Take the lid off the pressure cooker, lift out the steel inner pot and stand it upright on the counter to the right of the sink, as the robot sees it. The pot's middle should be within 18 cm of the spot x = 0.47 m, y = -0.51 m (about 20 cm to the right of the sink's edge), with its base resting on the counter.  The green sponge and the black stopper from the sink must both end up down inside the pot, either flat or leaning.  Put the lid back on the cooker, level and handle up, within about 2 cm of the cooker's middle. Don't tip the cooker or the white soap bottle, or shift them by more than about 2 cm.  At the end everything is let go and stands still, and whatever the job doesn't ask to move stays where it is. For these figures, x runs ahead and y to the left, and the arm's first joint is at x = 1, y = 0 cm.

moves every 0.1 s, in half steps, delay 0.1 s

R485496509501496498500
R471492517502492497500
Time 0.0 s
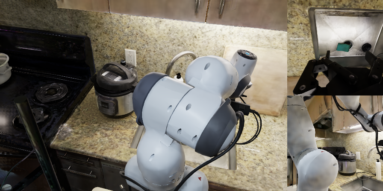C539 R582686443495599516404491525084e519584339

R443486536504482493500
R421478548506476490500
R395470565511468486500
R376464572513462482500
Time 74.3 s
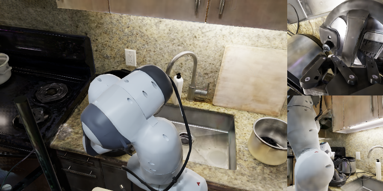C539 R464717455493584554451544425052e492587348

R500498507
R500500504
hold
hold
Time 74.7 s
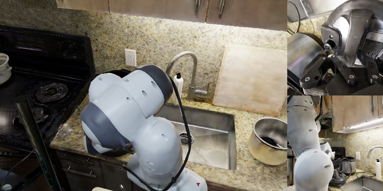C539 R464716456493584554453545424052e492587349

hold
hold
hold
hold
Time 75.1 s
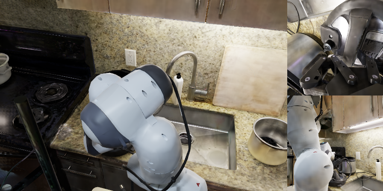C539 R464717456493584554452545424052e492587349

hold
hold
R503500499500500500460
R503500499500500500460
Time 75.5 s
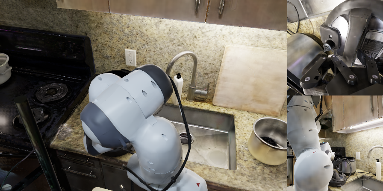C539 R464717456493584554452545425050e492587349

R503500499500500500460
R503500499500500500461
R503500499500500500471
R503500499500500500474
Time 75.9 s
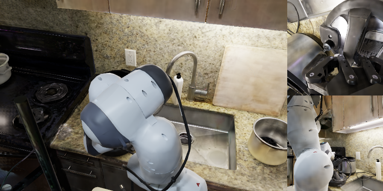C539 R464717456493584554452545425026e492587349

R503500499501500498474
R503500499501500498474
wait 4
R501482498
R501464498
R499434497
R497404498
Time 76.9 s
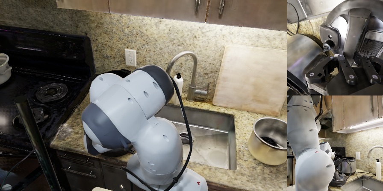C539 R464716455493585553451543424026e493586346

R493366496
R491334495510500499490
R490302494511500502490
R490282494511500502490
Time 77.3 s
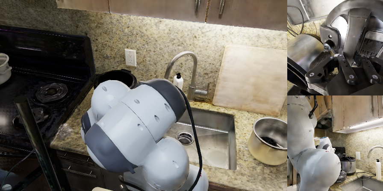C539 R466705453495587550451542423026e497588332

R490274508511500502490
R490274520510498504490
R490294555508498502490
R490314585506498501490
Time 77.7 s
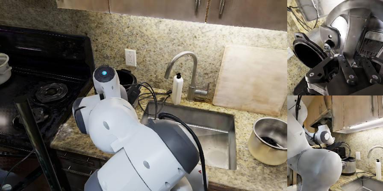C539 R465678454497585552449544426026e499595312

R490354628
R489384660
R484422684
R477448699497494505490
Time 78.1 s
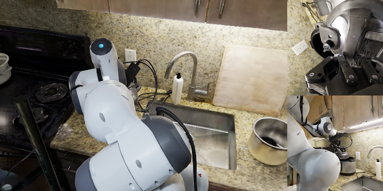C539 R466659468500583556448547429026e495594318

R472464708496494507490
R468470714499496509490
R466472706503498511490
R466472695505498515490
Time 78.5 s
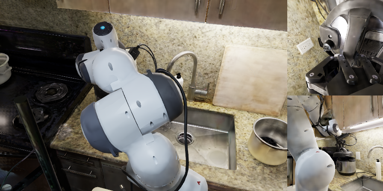C539 R467658493503585553450547427026e496586345

R469476666504498516490
R475480641506498518490
R479482604504498516490
R484484572503500514490
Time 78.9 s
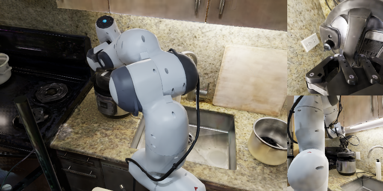C539 R465661513502585553449547428026e507585370

R486478546503500511490
R485470528503500507490
R483464520
R485462517
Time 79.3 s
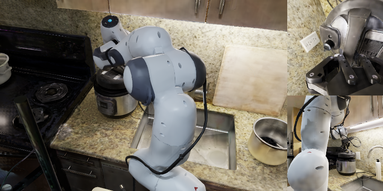C539 R465663519498585553448544427026e514587378

R488462516
R491466515
R494470513
R496482510
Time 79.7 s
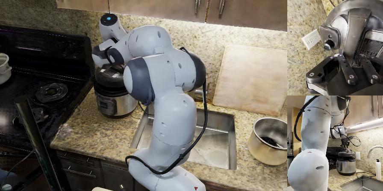C539 R464659520498584554447545428026e514587379

R500494504
hold
R502506501
R500504500
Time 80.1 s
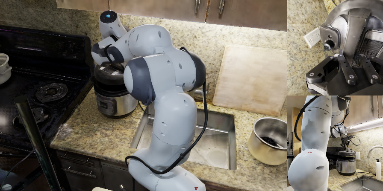C539 R463658521497584554447545428026e514587379

hold
hold
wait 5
R501512498
R500524500
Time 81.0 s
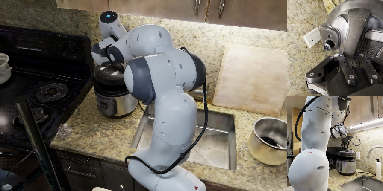C539 R463658521497584554447545428026e515588379

R498534499
R497542498502498501490
R495540497
R494534499
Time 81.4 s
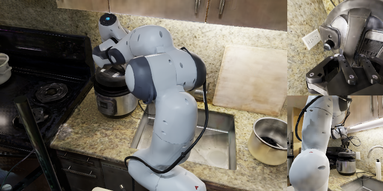C539 R464662521499584554448545428026e515588380

R493530500
R493526500
R493524500
R493522500
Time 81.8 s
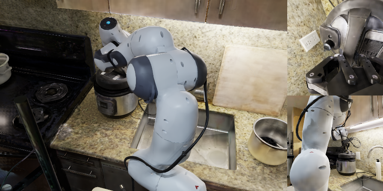C539 R464665521499584554448545428026e516588382

R494518499
R494516499
R495514497
R493512496
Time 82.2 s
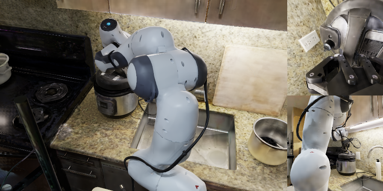C539 R464666521499584554448546428026e516589382

R493512496
R493512496
R495512497
R496512495
R499510495
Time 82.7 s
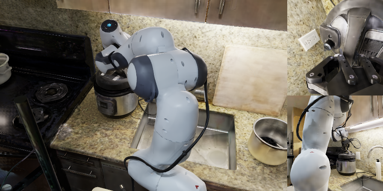C539 R463666522497583555448546428026e516589382

R499510495
R497510493
R497510493
R497508493
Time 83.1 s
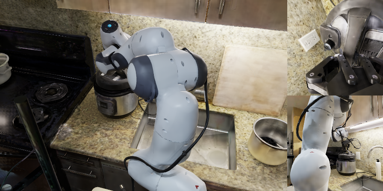C539 R464667522497583556447546429026e516589382

R495508492
R495508492
R495508492498500499536
R495508492498500499536
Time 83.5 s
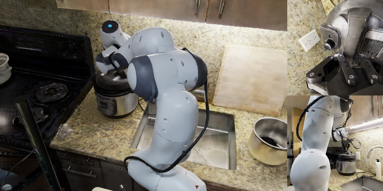C539 R464667522497583556447546429026e516589382

R495508492498500499536
R499504497498500499527
R508498502498502499518
R511496505500504500509
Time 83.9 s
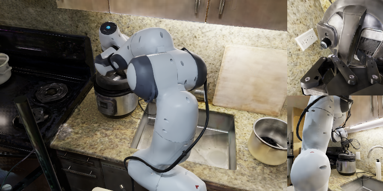C539 R462668520496583555449546427061e516589382

R513496506
R513496506
R511496505
R509496505
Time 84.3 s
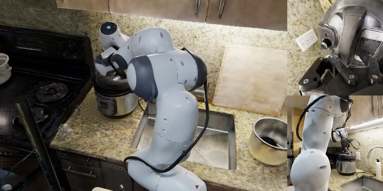C539 R462668520497583555447545428062e516589382

R505496503
R502496501
hold
R500482496
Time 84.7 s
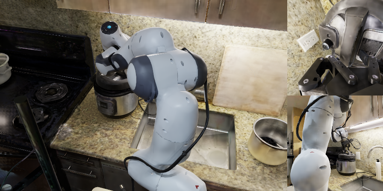C539 R463668521497583556447546429062e516588382

R501466491
R503438480
R504418467
R508414456
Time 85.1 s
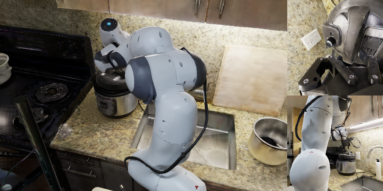C539 R464662521497583556446546430062e514588379

R511418451498496496500
R511442455496496495500
R510466464496496495500
R510490476
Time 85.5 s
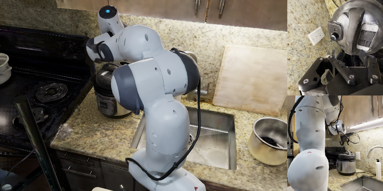C539 R464649516498583556446546430062e507585369

R509504485
R506512490
R504512493496496502500
R501510494496496502500
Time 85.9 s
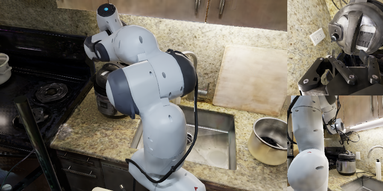C539 R465648514499583556447547430062e505585366

R501508494496494502500
R500506496
R502504497
hold
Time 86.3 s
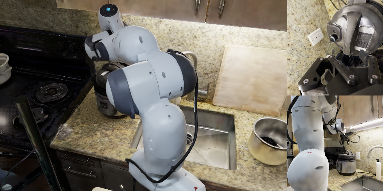C539 R465649514497584555447545428062e505585366

hold
hold
hold
hold
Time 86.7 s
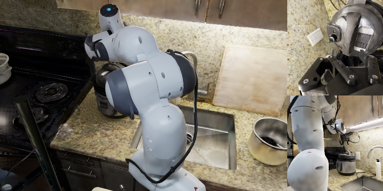C539 R465649513497584555448545428062e505585366

hold
hold
hold
hold
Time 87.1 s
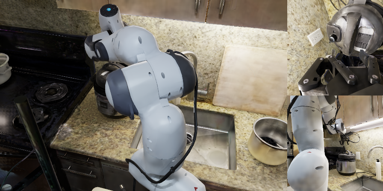C539 R465649513497584555448545428062e505585366

hold
hold
hold
hold
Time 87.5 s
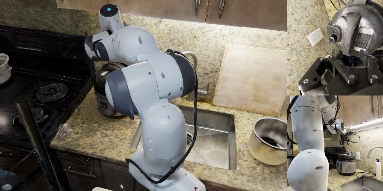C539 R465649513497584555448545428062e505585366

hold
hold
hold
hold
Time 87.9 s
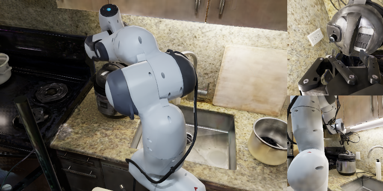C539 R465649513497584555448545428062e505585366

done
